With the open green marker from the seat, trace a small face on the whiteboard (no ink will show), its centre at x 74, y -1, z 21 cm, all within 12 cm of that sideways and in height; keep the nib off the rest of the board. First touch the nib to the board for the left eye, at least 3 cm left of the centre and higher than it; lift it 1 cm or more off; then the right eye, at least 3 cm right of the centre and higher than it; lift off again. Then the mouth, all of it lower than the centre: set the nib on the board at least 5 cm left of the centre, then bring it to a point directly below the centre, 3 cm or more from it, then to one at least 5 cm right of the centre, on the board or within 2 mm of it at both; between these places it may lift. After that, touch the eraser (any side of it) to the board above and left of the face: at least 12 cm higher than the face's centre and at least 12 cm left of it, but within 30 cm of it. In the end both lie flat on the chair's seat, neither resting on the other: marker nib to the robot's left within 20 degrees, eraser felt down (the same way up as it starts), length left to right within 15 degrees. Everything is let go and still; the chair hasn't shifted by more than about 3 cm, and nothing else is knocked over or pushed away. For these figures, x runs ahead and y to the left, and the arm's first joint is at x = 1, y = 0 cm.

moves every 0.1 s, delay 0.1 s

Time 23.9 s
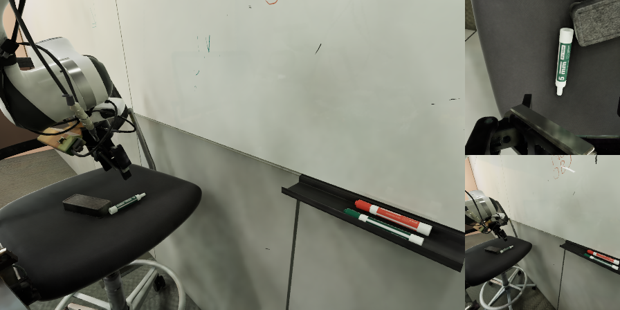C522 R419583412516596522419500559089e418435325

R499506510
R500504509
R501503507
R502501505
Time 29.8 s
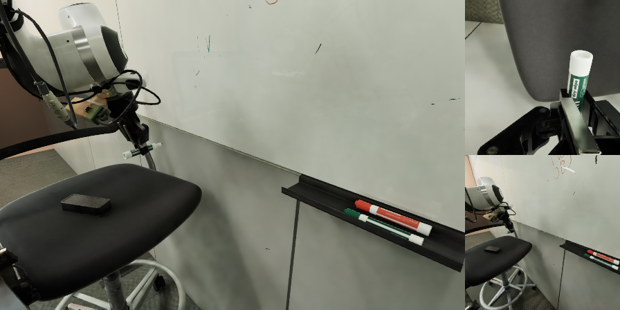C522 R437564417517596524425497566018e420429314

R543439474495501500490
R542439475495501500490
R542439477495501500490
R542438480496502500490
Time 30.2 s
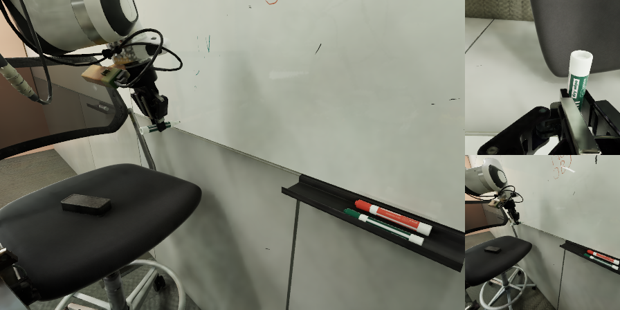C522 R452547414517596522428497569018e418422304

R541438483496502500490
R541439484496501501490
R541443488496501502490
R542446492496501502490
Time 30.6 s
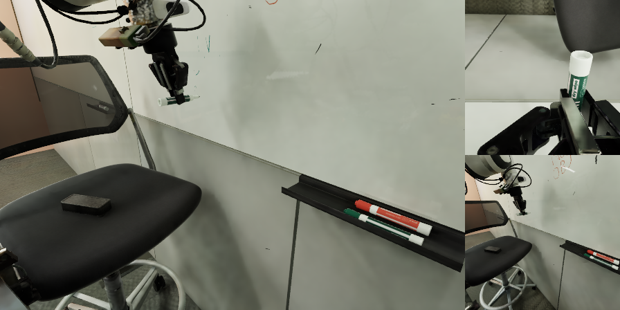C522 R466529411519596520431499573018e414419298

R533463498497500502490
R522479501497499502490
R512492503497498503490
R507500503497497503490
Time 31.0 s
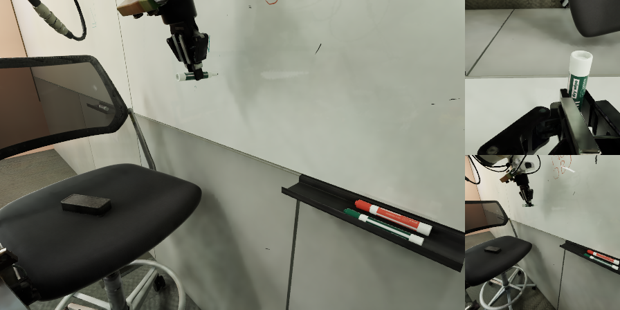C522 R477516411520596519433500575018e414418296

R507502504497497503490
R507501503497497502490
R508500503497497502490
R508499501497497502490
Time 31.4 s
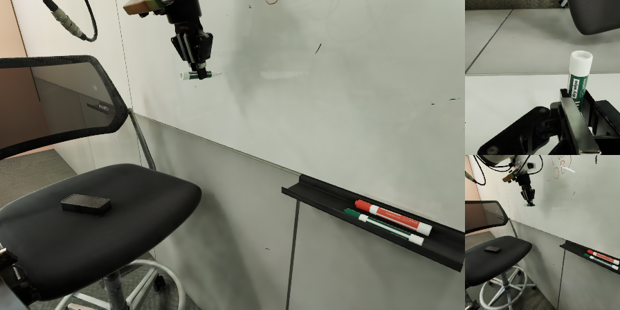C522 R479516413519596518433499575018e417419298

R506499499497497501490
R504500498497497501490
R502500496497497501490
R501500495497497501490
